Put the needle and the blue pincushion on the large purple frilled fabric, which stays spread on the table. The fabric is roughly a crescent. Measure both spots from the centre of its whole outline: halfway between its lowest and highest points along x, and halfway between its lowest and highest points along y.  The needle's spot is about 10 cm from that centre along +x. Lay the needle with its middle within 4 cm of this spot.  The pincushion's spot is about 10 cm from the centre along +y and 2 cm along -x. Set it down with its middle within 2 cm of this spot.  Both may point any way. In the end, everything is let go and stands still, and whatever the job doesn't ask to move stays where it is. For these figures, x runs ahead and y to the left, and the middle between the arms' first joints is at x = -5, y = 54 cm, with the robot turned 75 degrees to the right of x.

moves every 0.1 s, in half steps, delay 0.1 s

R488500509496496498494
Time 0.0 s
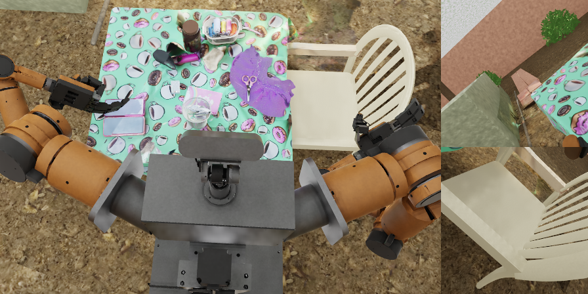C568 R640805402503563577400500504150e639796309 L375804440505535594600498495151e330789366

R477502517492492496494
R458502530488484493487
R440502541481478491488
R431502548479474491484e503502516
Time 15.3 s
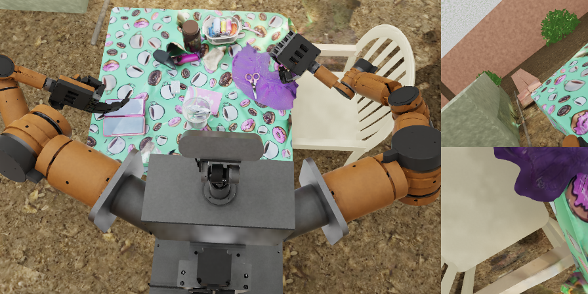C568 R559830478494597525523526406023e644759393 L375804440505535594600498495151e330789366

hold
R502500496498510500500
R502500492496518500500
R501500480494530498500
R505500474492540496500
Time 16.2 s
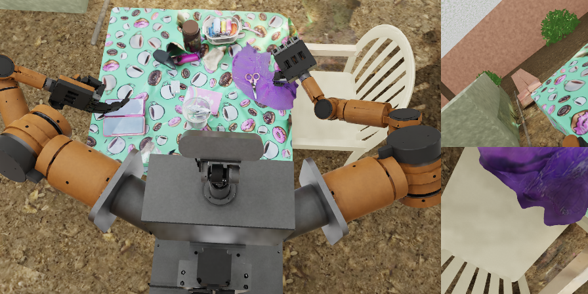C568 R562830472510598518481519404028e646773381 L375804440505535594600498495151e330789366

R497502484496522500500e467536476
R493504486496512502500
R498500494
hold
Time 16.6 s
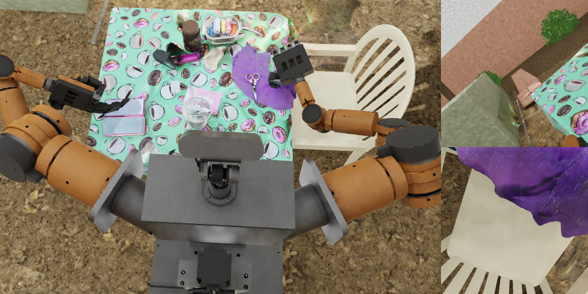C568 R561830469513598513467517407028e640780377 L375804440505535594600498495151e330789366

hold
hold
R500514500
R502528500
R502528500
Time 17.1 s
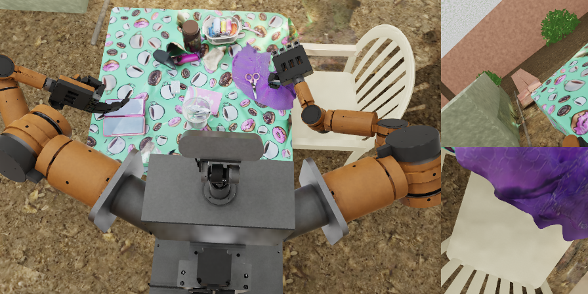C568 R561832469512598513467516407028e639780377 L375804440505535594600498495151e330789366

R500524500
R500516500
R500508500
R500506500
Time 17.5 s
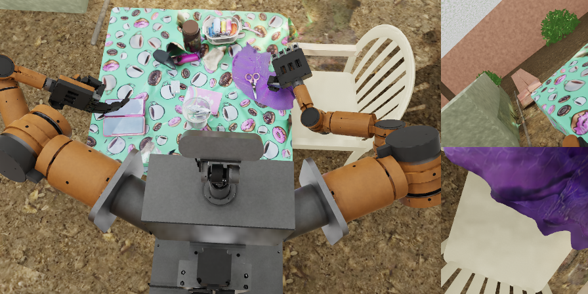C568 R561837469512598513467516407028e638781376 L375804440505535594600498495151e330789366

R500506500
hold
hold
R502498496498512500510
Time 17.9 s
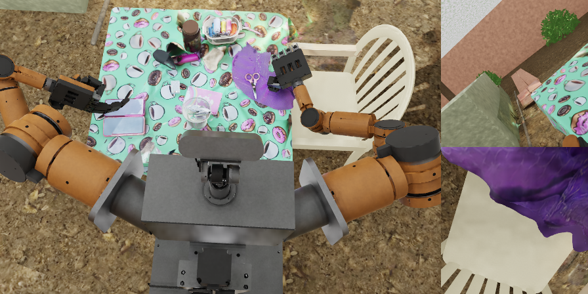C568 R561838469512598513467517407028e637781376 L375804440505535594600498495151e330789366

R504498496496524502510
R498498494496522504510
R498498494494518504507
R500498494494516504509
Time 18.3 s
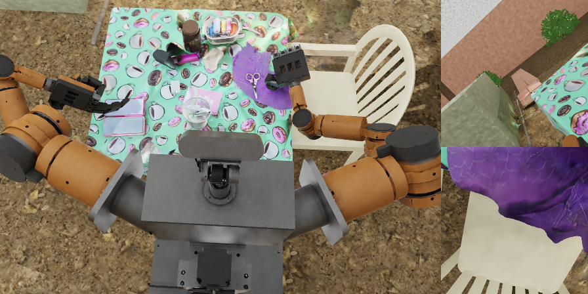C568 R562837468513599509453514413043e630784375 L375804440505535594600498495151e330789366

R500498496496514502507
R500498496496512502509
R500496496498510502507
hold
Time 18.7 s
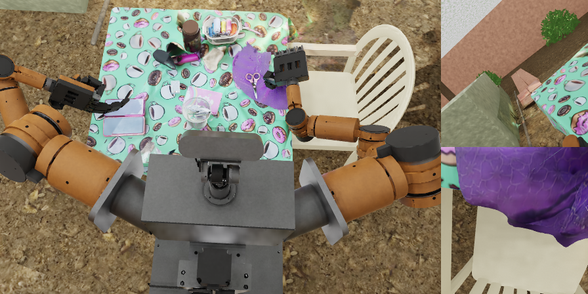C568 R563837467512599504444510418057e625785374 L375804440505535594600498495151e330789366

hold
hold
hold
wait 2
R500502498498502502500
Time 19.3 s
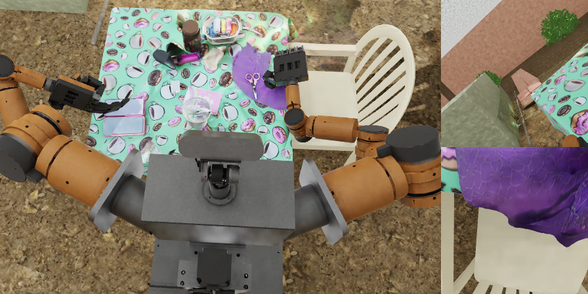C568 R563836467512599504443510419059e624785374 L375804440505535594600498495151e330789366

hold
R498500492496508502507
R495502486494514504507
R491500484494514504508
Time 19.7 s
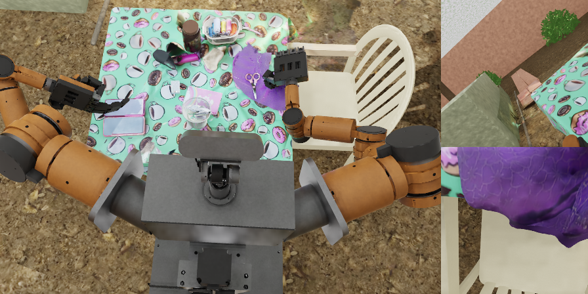C568 R563837466510599502439508421065e622785373 L375804440505535594600498495151e330789366

R491498484496514504506
R489500485496512504508
R491500482496512502506
R491498482496512504509
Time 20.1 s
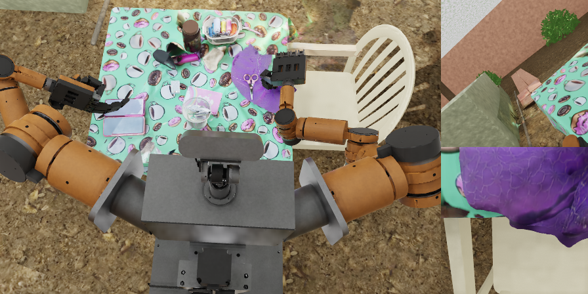C568 R561836463508600498431504428078e615786372 L375804440505535594600498495151e330789366

R491500482496510506507
R493500484496510504508
R493502484494508504506
R493502490496504504500
